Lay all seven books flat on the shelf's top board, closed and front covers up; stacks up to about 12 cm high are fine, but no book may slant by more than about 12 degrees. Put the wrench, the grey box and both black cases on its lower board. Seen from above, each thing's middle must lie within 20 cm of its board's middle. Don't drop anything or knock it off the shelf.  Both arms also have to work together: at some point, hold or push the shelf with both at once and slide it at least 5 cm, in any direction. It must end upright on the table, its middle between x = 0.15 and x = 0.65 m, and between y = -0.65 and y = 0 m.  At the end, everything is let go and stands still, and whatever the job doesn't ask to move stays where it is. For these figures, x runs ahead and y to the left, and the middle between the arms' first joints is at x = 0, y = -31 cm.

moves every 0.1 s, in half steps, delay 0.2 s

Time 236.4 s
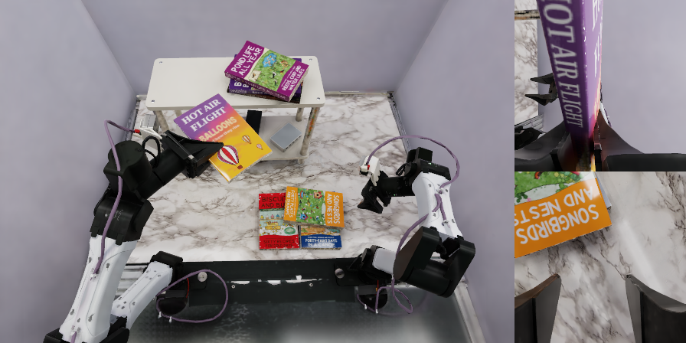C561 R583709344440575529544500590065 L477630342562509578512401502013

L441442586506448483490
L444446581508450484490
L444440581512452484490
L445440579514454485490
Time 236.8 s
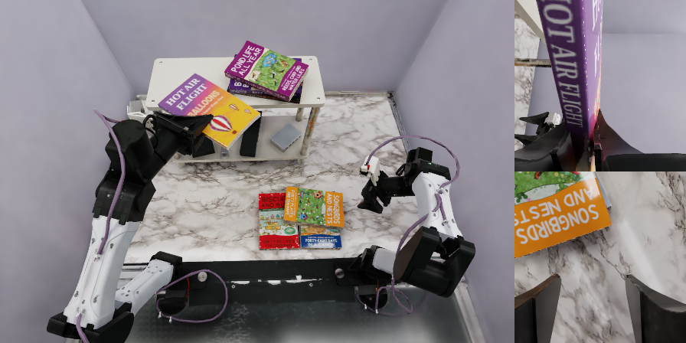C561 R583709344440575529544500590065 L471625357543511590507401508013

L442450587514452485490
L442454587513452487490
L443452582515452488490
L442456584516452489490
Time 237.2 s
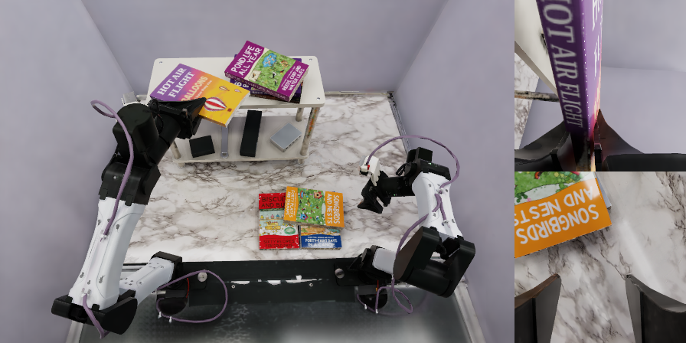C561 R583709344440575529544500590065 L466625369526514595505401513013

L440462583515450491490
L441466578517452492490
L442478577514452492490
L444486573513454494490
